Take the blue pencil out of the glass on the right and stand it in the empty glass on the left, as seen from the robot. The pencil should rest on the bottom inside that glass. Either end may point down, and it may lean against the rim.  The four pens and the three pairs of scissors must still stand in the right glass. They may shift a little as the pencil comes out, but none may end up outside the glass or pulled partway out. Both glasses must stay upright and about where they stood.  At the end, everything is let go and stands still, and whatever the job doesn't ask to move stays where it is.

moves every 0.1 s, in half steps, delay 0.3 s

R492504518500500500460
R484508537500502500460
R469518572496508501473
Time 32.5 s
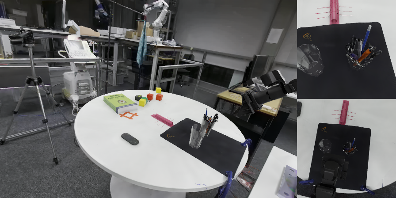C522 R633578429450569552571500570075

R461532595492512499494
R454542611487518500507
R453542615485522501500
R452542611486522504500
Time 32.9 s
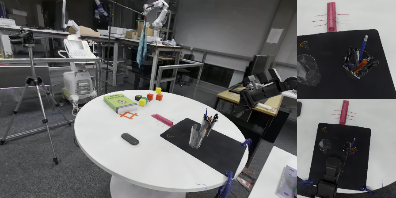C522 R628578439450568554574500567034

R453546607488520505500
R464548579491516501500
R475550557492510499500
R490540530494508498500
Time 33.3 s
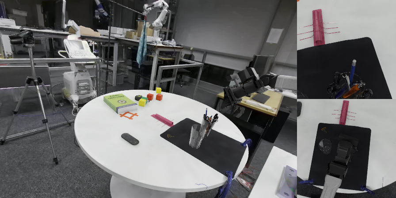C522 R619583457454570555580504560031

R498526518496506499500
R505520512496506499500
R505520510496504499500
R505520510497504497500
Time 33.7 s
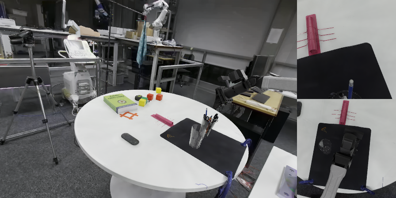C522 R615587463455570555581506558031

R505520510495504496500
R504520508495504496500
R505518504
R504510499
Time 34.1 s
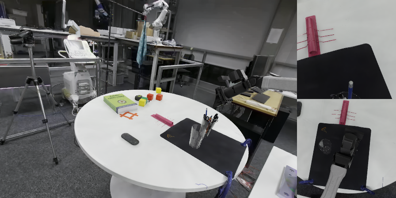C522 R615587464455570556582507557031

R504504499
R503504497
hold
hold
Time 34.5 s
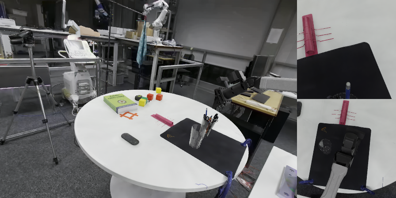C522 R616589464457571555583507556031

hold
R489516515
R478528529
R468548542
R463556549
R469546543
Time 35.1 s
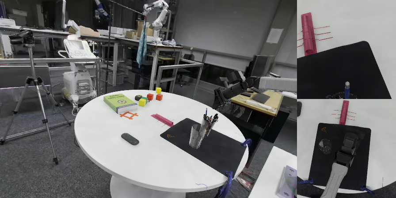C522 R615590465457572555583506556031

R477534533
R482514524
R485502520504500506500
R489496515505500504500
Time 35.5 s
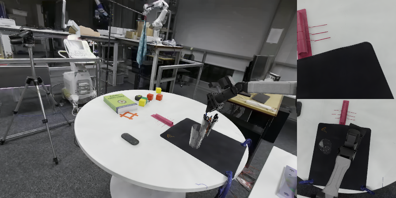C522 R610602472459574553583506556031

R493494510
R494494506
R494494506
R494494506
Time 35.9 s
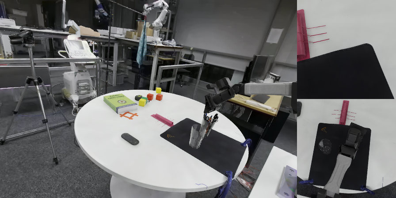C522 R609603474458573554583506556031

R494494506
R494496504
R497498503
hold
hold
